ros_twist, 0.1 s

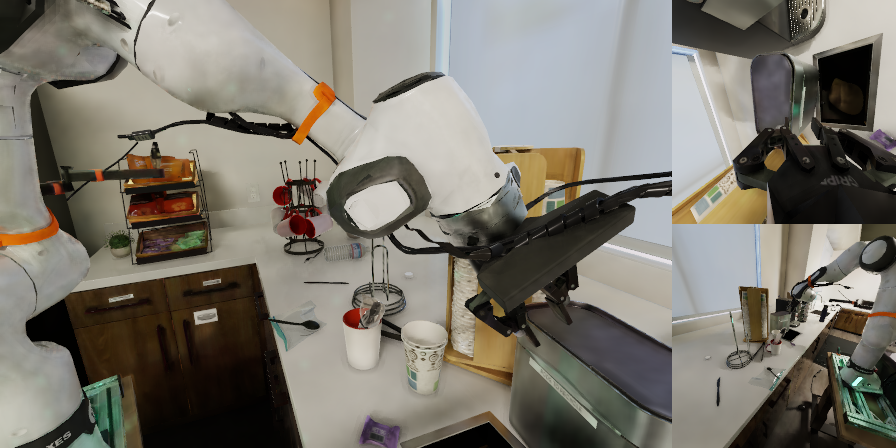R 563 -409 264, 49 -25 -83, -74 38 -55, 44. Camera 144 -561 511, 55 80 -26, 82 -58 -5

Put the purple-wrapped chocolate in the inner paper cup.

twist: {linear: {x: -0.075, y: 0.082, z: -0.093}, angular: {x: 0.30, y: 0.31, z: 0.52}}
gripper: {position: 0.044}
